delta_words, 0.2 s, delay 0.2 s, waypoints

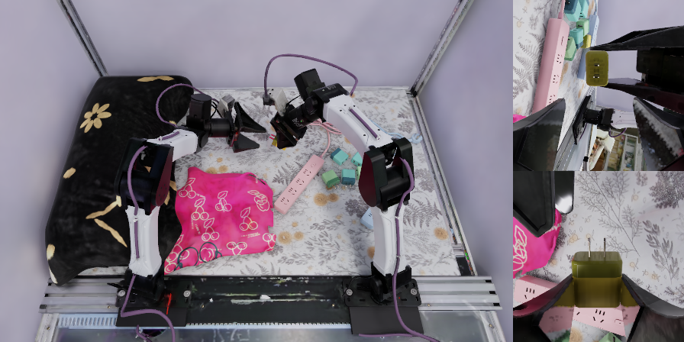R 68 828 602, -62 77 14, 38 14 91, 41. L -5 815 606, 94 27 21, 26 -96 8, 70. Camera 964, -1 86 51, 100 1 0

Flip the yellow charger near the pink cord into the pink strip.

R left 2 up 1 near 2 ccw 1 tipleft 1 close 14 L right 1 up 1 near 2 tipnear 1 open 1
